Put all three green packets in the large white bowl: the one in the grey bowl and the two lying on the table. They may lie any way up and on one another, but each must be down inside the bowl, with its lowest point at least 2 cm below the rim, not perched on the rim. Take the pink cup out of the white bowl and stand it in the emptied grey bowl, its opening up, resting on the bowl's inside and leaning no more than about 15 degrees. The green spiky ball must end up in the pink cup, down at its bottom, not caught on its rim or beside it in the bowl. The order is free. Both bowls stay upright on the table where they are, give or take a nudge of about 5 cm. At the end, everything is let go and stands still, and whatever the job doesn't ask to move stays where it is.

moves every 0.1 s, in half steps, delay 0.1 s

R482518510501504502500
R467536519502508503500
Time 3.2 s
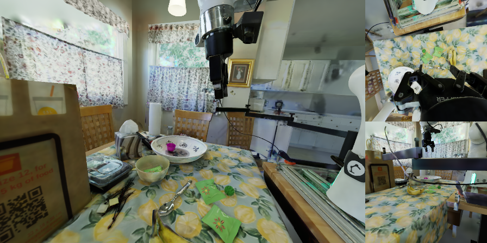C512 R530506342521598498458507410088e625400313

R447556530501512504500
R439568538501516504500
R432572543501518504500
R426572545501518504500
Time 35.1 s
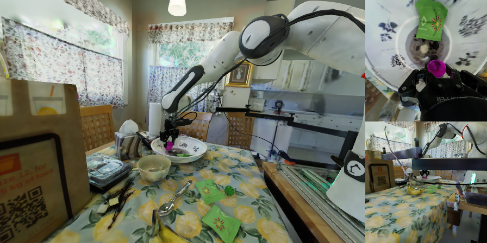C512 R484582429499600500432499427059e563456361

R509410388
R514422392
R516444391
R514460392
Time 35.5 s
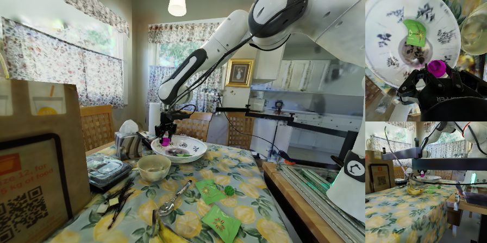C512 R480572416499600500432499427059e563446354

R512470392
R509478391
R507480392
R507480395
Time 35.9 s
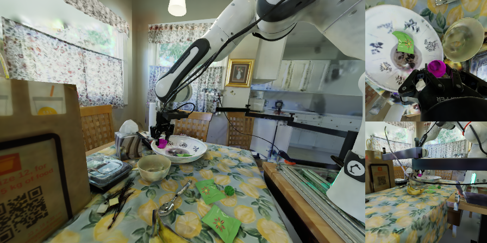C512 R477570401499600500432499427059e563440348

R505480396
R507480402
R508480414
R513480428
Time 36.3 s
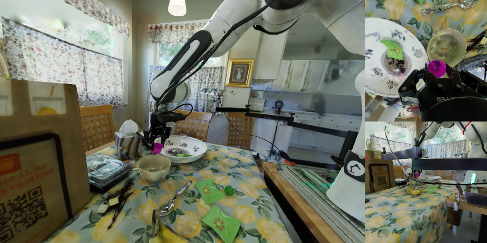C512 R474570387499600500432499427059e562437343

R518480453
R521486463
R521492471
R521494471
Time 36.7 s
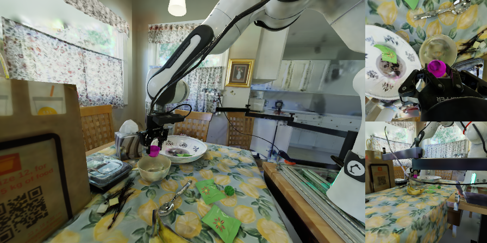C512 R473570380500600500432500427059e561436339

R518496470
R516496471
R516496474
R517496476
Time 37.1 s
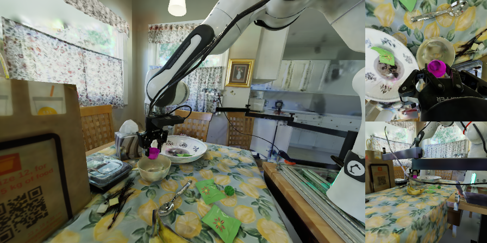C512 R472571377500600500432500427059e561436338

R516498477
R516496481
R517496486
R518494490
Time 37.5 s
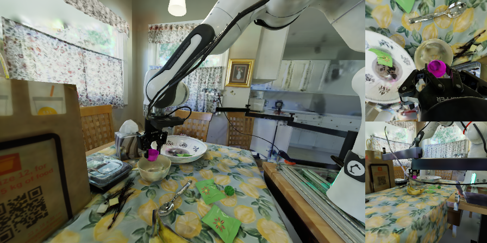C512 R472572374500600500432500427059e560436338

R517492493
R517492493
R515492494
R515492494
R514490495
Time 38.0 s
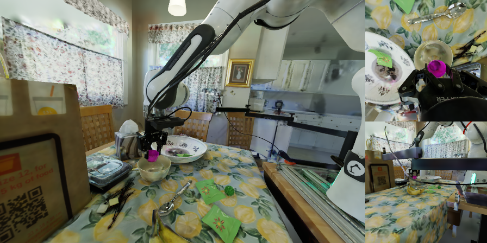C512 R473572374500600500432500427059e560436337

R512488499
R508490501
R504492502
hold
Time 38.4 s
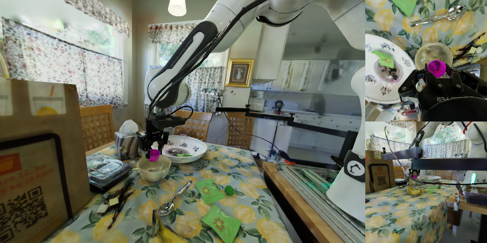C512 R474571373500600501432501427059e561435336

hold
R498504501
R497504500
R497504500
R497504500
R497504500
R498504501
R498504501
R498504501
R498524504
R497544507
R495562506
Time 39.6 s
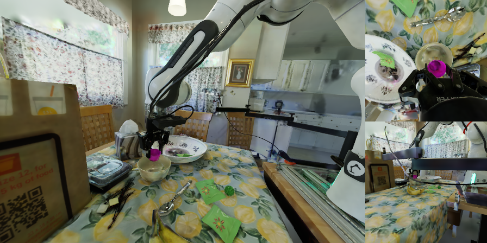C512 R475571373501600501432501427059e561435336

R493568507
R489554508
R486544508
R484534509
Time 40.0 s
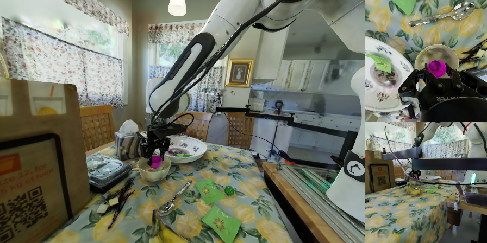C512 R476580373502600501432502427059e559439337

R483530507
R483526507
R483526507
R485522506
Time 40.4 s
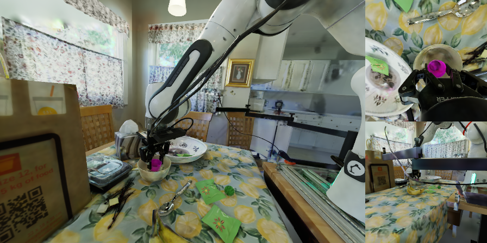C512 R476584373502600501432502427059e557441338

R485522506
R485522506
R486520505
R486516505
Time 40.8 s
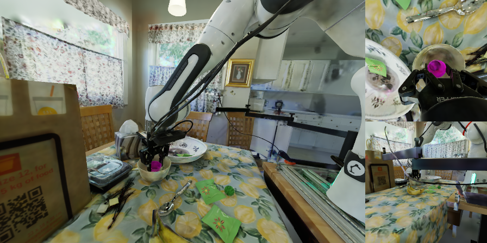C512 R476586373502600501432502427059e556443338

R486510505
R486506505
R486504505
R489504505500502503514
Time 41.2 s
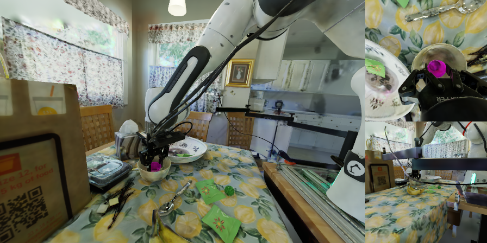C512 R475587373501600501432502427059e555444338

R492504503498502501514
R497502502498502501514
R498502501498502501508
hold
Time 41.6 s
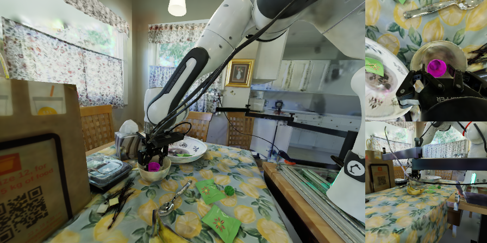C512 R474588374501600502432502427073e555445338

hold
R500498497
R499498496
R499498496
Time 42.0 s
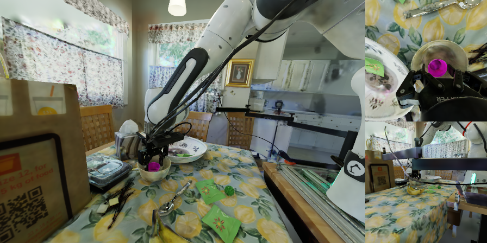C512 R474588374500600501431501427073e555445339

R499498496
hold
hold
hold
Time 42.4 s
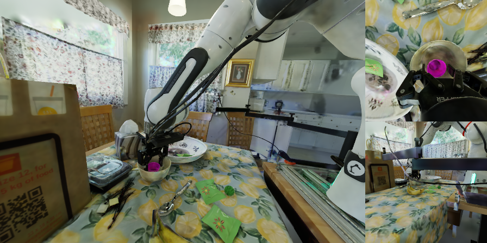C512 R474588374500600501431501427073e555445339

hold
R503470500
R503442500
R527412479500500500515
R555388456500498497515
R586404435500498493513
R604426422501500492500
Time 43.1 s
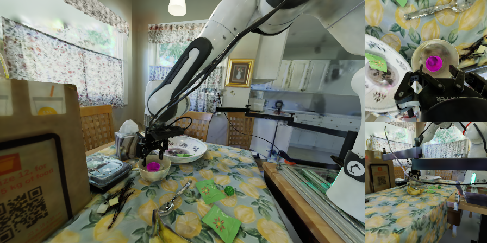C512 R473579373498600501431499427086e558439337

R613450418503500490500
R594470436504500492500
R591480441505500494500
R590484447508500494500
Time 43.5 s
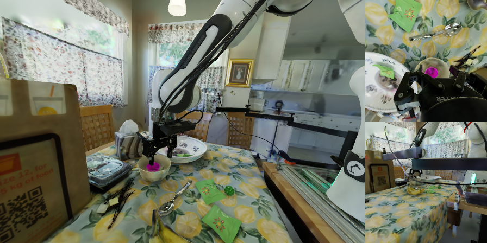C512 R483573363500600500432500427088e564429333

R595486443508500494500
R580484454509500496500
R580482451508500497500
R584482448508500497500
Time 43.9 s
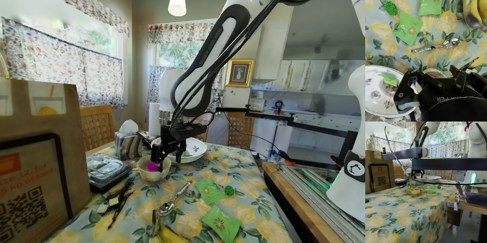C512 R494573354503600501432502427088e569424328

R593482444508500497500
R578482455508500497500
R579482452508500497500
R580480451508500497500
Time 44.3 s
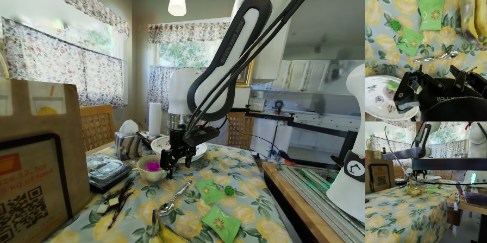C512 R502573347504600502432504427088e572420325

R587482443508500497500
R574482455506500498500
R576484451506500498500
R579486452506500498500
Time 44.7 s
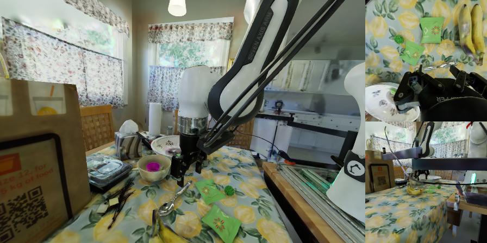C512 R513573338506600504432507427088e576416321

R586490445508500497500
R571488455506500498500
R571498452507500500500
R568506454507500500500
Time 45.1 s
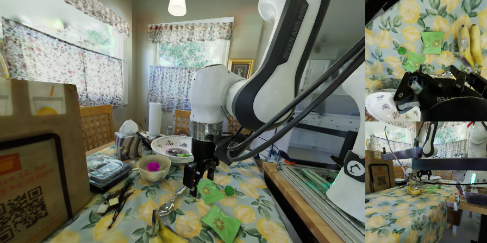C512 R522574331507600506432509427088e579414317

R569514456506500498500
R564516460
R546522472
R531526488
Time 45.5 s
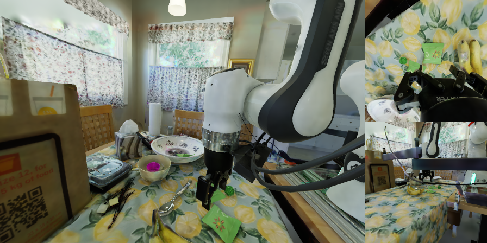C512 R530577324508599507432511427088e580413314

R519530496
R514532502506500498500
R511530502
R508528501
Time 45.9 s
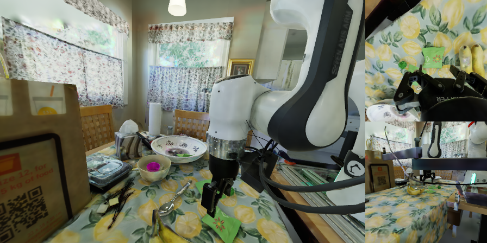C512 R533580322508599507432511428088e577415313

R504526499
R503524500
R502524503
R501518504
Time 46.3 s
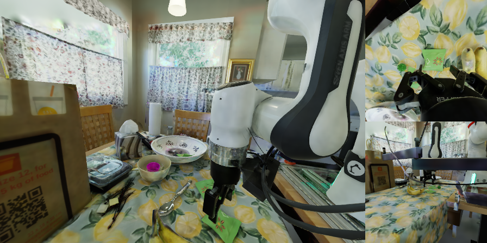C512 R534583322509599508432512428088e574417312

R499512506
R498508504
R498504504
hold
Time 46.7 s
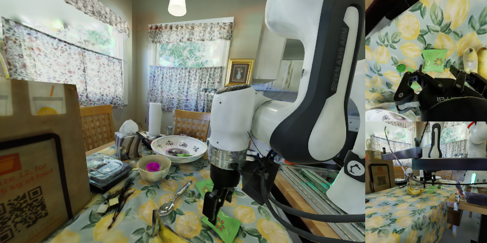C512 R534585322509599509432512428088e573418312

hold
hold
hold
hold
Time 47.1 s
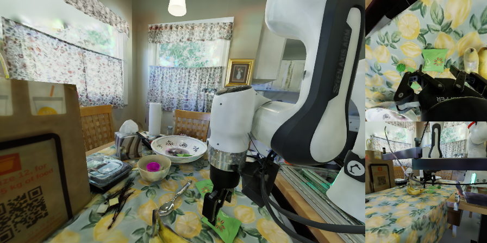C512 R534585322509599510432513428088e572418311

hold
R499512498
R497522495
R497530495
R497534495
R498532494
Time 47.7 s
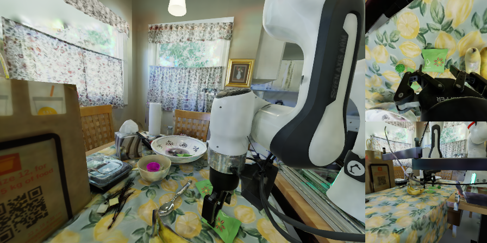C512 R534587322508599510432513428088e570420310

R498528494
R497524492
R497522492
R497518492
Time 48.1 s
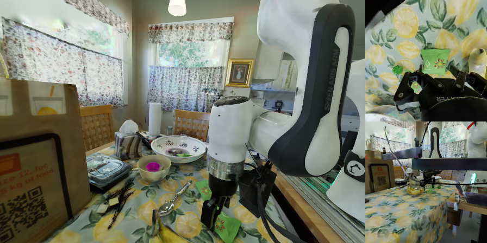C512 R534591323509599510432514428088e567423310

R499516491
R499514491
R500514490
R503512493
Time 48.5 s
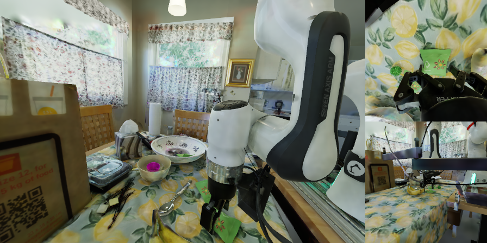C512 R533593323509599511432514428088e565425309

R504510495
R505506497
R506504498
R506502501
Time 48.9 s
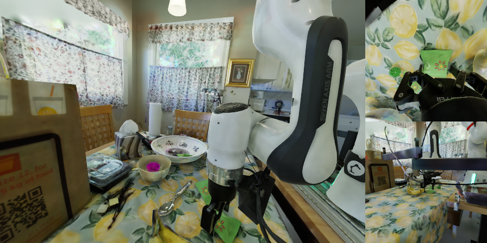C512 R534595323509599511432514428088e564426309

R507502503
R508500504
R509500506
R509500506
R510500508497500502500
R512500506493500505500
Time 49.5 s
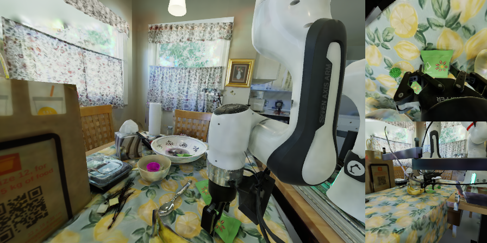C512 R534595323509599511432514428088e563427309

R513502508492500506500
R515502507489500505500
R515502504487498506500
R514500502487498506500
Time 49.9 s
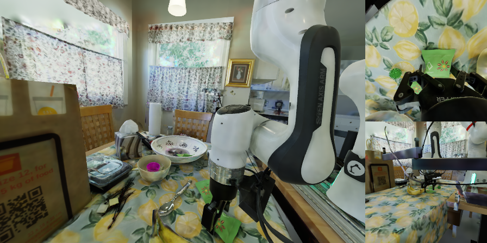C512 R535596324506599509431510428088e563428312

R513500501487498506500
R513500501487496506500
R512500499489496508500
R512500499490496507500
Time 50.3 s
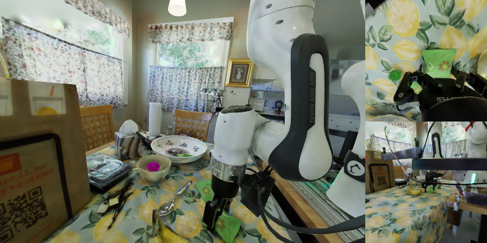C512 R535597325502600504431505428088e562428317

R510498498492496503500
R509498496494496502500
R508496494
R507494495
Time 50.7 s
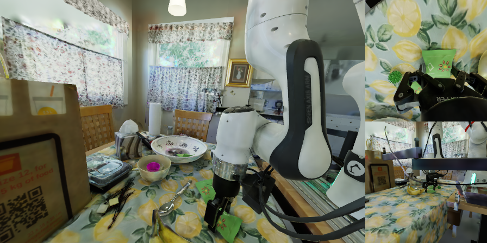C512 R536597325500600502431502428088e562429320

R508496497
R506496501
R503494500
R500494500
